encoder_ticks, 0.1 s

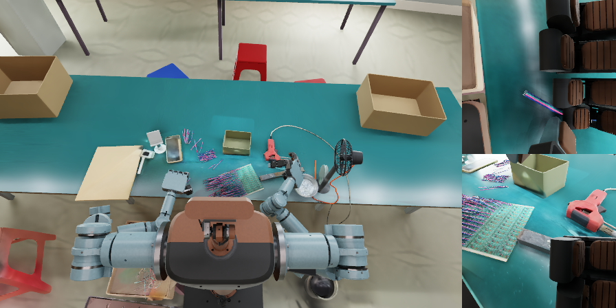R joints 107 -102 46 87 -61 -86 -66, 468 -273 122, 31 75 -58, -46 65 61, 144, tips -79 -43 124, -125 -203 92, -100 -217 86, -14 -82 62, 5 -92 53. L joints -110 -67 -9 85 -111 63 -104, 410 209 4, -3 3 -100, 97 23 -2, 0, tips -71 88 93, -66 99 99, -38 89 79, -12 82 62, 8 92 53. Camera -156 -18 1219, 53 -1 -85, 0 -100 2
3269,887,2577,3035,1352,1064,1301,144,-79,-43,124,-125,-203,92,-100,-217,86,-14,-82,62,5,-92,53,792,1280,1943,3010,784,2762,869,0,-71,88,93,-66,99,99,-38,89,79,-12,82,62,8,92,53

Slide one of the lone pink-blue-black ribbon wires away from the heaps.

3278,886,2580,3035,1354,1062,1295,145,-79,-43,124,-125,-203,92,-101,-217,86,-14,-81,62,5,-92,53,806,1301,1952,3027,802,2778,854,0,-71,88,94,-66,99,98,-38,89,79,-12,82,61,8,92,53
